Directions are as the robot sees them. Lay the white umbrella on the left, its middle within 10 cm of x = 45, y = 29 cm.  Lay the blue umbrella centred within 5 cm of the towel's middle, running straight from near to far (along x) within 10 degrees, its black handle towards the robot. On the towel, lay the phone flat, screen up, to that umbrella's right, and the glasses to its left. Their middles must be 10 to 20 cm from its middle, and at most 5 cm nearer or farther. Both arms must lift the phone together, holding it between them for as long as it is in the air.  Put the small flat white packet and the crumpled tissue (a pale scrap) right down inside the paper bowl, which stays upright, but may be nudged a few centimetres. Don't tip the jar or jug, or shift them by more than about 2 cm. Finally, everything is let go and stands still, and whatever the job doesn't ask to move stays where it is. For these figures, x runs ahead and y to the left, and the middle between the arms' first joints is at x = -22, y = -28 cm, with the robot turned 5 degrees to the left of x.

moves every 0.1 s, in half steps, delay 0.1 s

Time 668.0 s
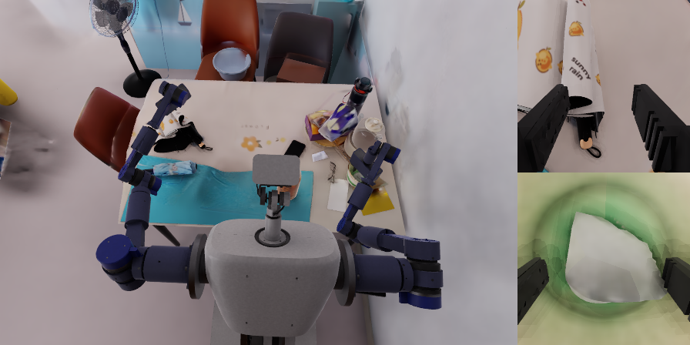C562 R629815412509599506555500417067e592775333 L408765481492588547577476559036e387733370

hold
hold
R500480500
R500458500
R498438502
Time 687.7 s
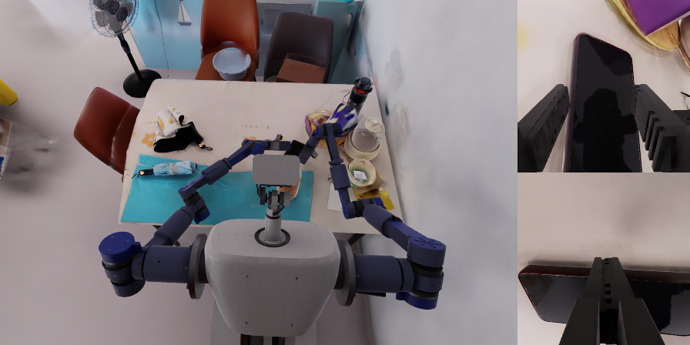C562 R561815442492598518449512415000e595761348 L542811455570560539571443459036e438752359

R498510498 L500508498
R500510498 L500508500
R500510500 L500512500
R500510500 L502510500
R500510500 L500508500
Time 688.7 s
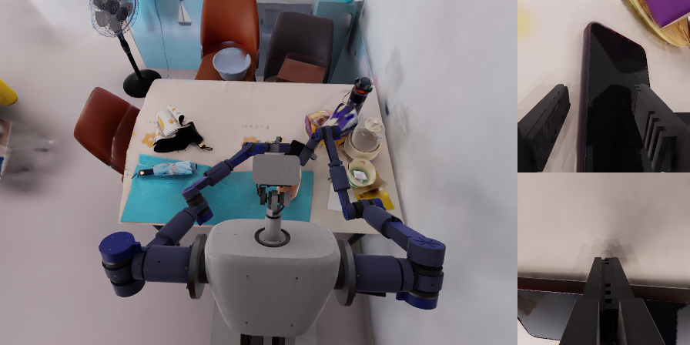C562 R561820442492598518449512415000e595762347 L542816455570560539572443460036e441752357

R494500502 L506500498
R494500504 L506502498
R496502502 L504500498
R496500502 L504500498
R494496502 L504500496
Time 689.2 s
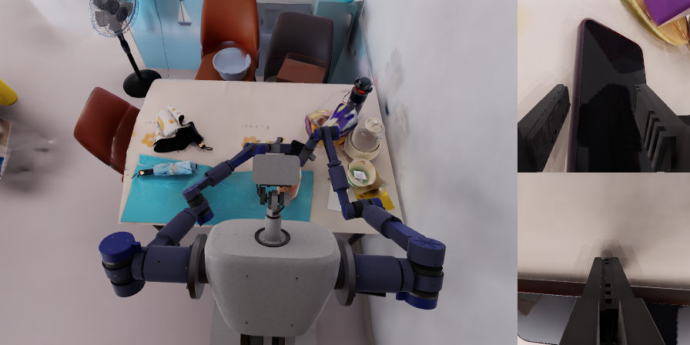C562 R560821442492598518450511414000e595761347 L543816454570560539571443460036e441752357

R494496502 L504498496
R494496500 L504498498
R494496500 L504498498
hold
hold
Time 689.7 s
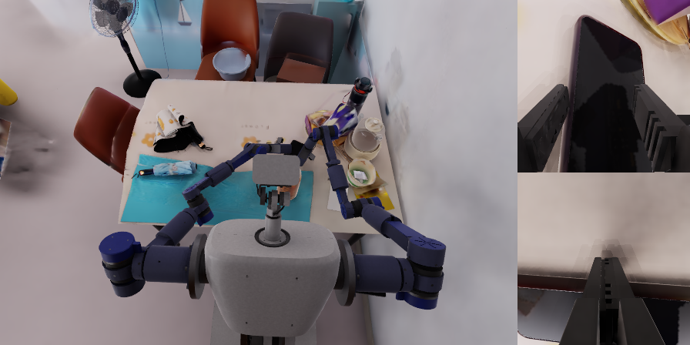C562 R559821442492598518450512414000e594761348 L544816454569560539572443460036e441753357

hold
hold
R498500502 L504500498
R496498502 L504500498
R496496502 L504500496
R496498500 L504498498
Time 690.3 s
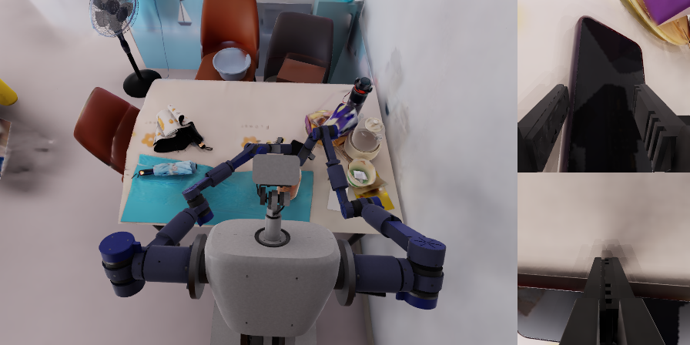C562 R559821442493598517450512414000e593760348 L544816454569560540572444460036e441753357

hold
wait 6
R496494502 L504494496
R494488502 L506488496
R494484502 L506486496
R494482500 L506484496
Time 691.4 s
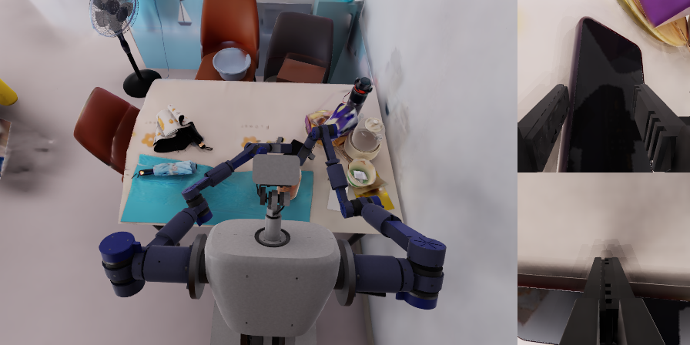C562 R559820442494598517449511415000e593760348 L544814454569560540572444460036e440753357

R494482500 L504482498
R496480502 L504480498
R496488502 L504488498
R494496502 L502496498
R494498502 L504498496
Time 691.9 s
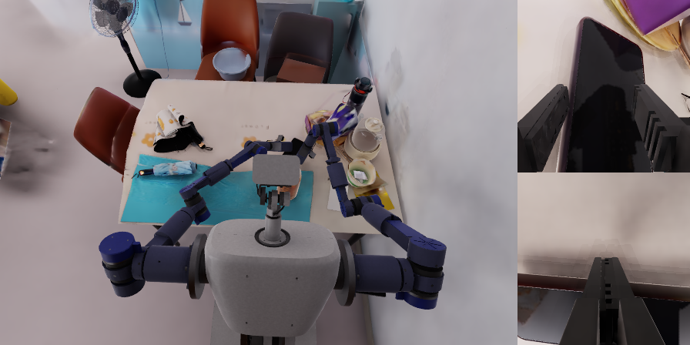C562 R559816442494598517449511415000e593759349 L544811454569560540572444460036e438753358

R496498502 L504500496
R496498502 L504498498
R496498502 L504498498
R496498502 L504498496
R494498502 L504498496
R496500500 L504500498
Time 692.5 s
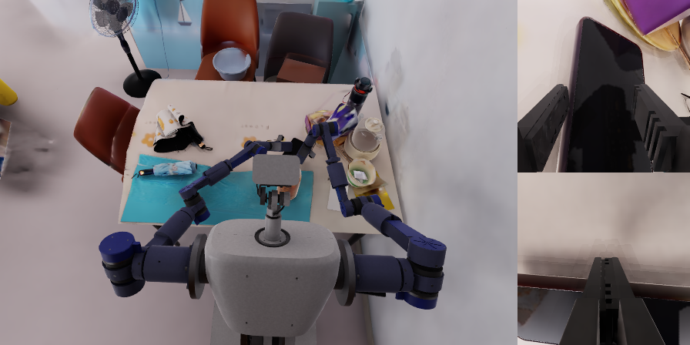C562 R559816442494598517449511415000e593759349 L544811454569560540572444459036e438753358

L504500498
R496498502 L506498496
R496498502 L506498496
R484498501 L492498496500498498500
R472498499500496502500 L480498495500496498500
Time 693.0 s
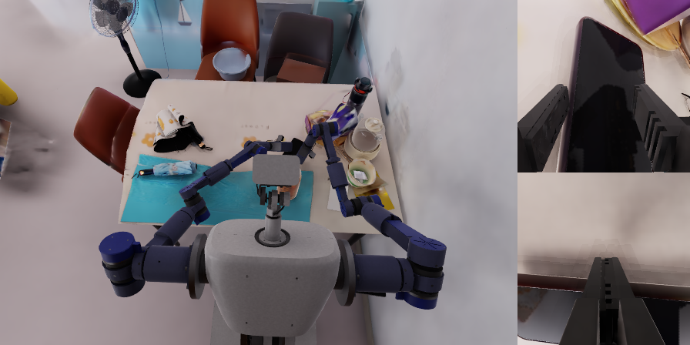C562 R558816442494598517449511415000e593759349 L543811454569560540573444460036e437753358

R468498499 L476500493
R468498499502496500500 L476500493498498500500
R478498499 L486500495
R478498499500496502500 L486500495500498498500
R472498499 L478498493500496498500
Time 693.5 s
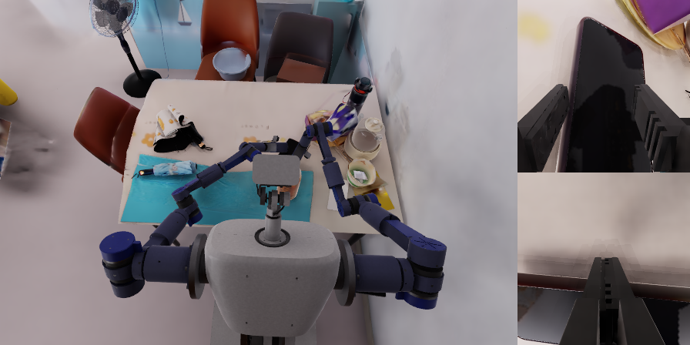C562 R552816441494598516452511413000e590757349 L537811453568561542573444462036e429757357

R468496499 L476500493
R468496499502496502500 L476500493498496500500
R468498499 L476500493
R470498499500496500500 L476500493
R478498501 L486498495500498498500
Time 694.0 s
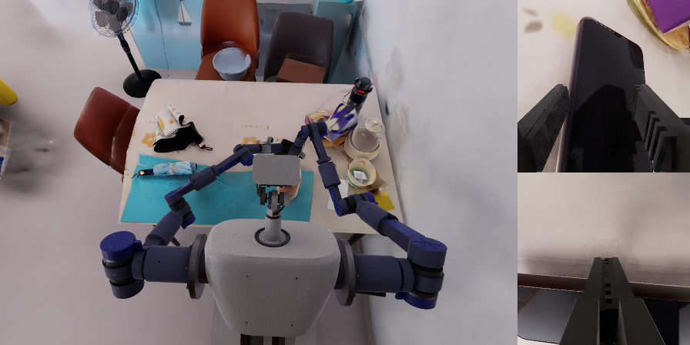C562 R545816440493598516454511412000e586756349 L530811452566561543575444464036e421761356

R478496501 L486498495
R472496499500496502500 L480498493498496498500
R468498499 L476500493
R468498499502496502500 L478500493500498500500
R468496499 L476498493500496500500
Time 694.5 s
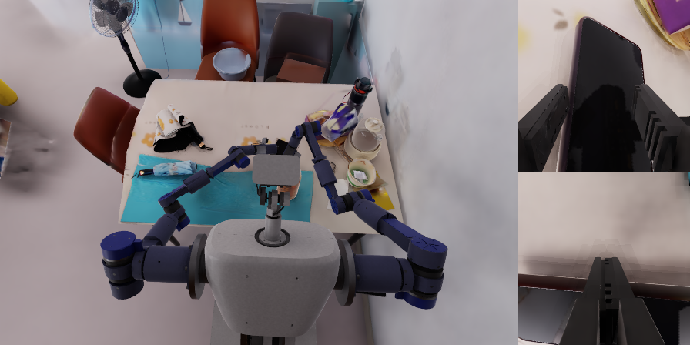C562 R539816440493598516456511411000e583753350 L523811451565561545576444466036e415763354

R468496499500496502500 L476498493
R478498499 L486500495
R478498499 L488500495498498498500
R472498497502496500500 L482498493498496498500
R470496497 L478498491
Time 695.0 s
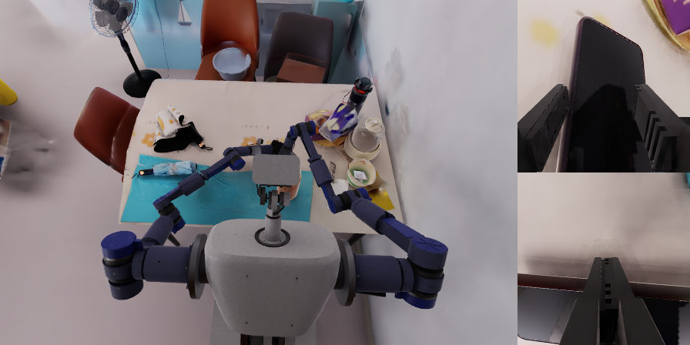C562 R533816439492598516459511410000e579750351 L516810449564561547577444468036e409766352

R468496497500496502500 L478498491500496498500
R468498497 L476498493
R468498497500496502500 L476500491500498498500
R478496499 L486500493
R480496497 L488500491498496498500
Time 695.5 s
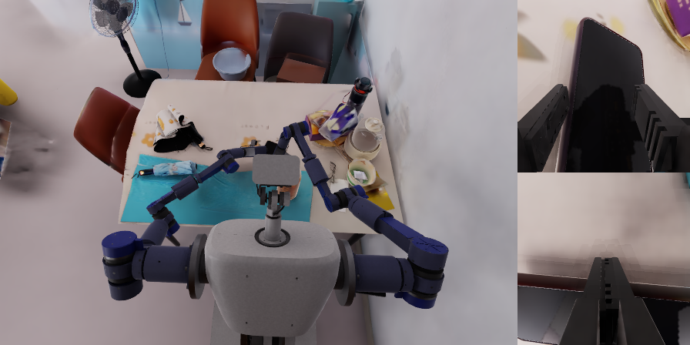C562 R526816438492598515461511409000e575748351 L510810448563560549577444469036e404768349

R474498495502496502500 L481498489
R470498493 L479498487500498500500
R470498491500496500500 L479498487500496500500
R470498491 L479500487
R470496493500496502500 L479500487498496498500
